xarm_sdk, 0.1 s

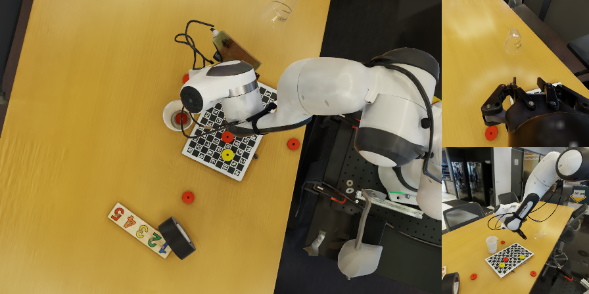R 542 -138 93, -23 -59 -77, -93 36 0, 56. Camera 488 219 1473, 3 -7 -100, -94 -35 0
arm.set_servo_cartesian([541.6, -138.2, 93.3, -179.9, -39.3, -111.4])
arm.set_gripper_position(565)

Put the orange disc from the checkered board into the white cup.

arm.set_servo_cartesian([532.7, -102.2, 98.6, -180.1, -32.4, -109.8])
arm.set_gripper_position(568)
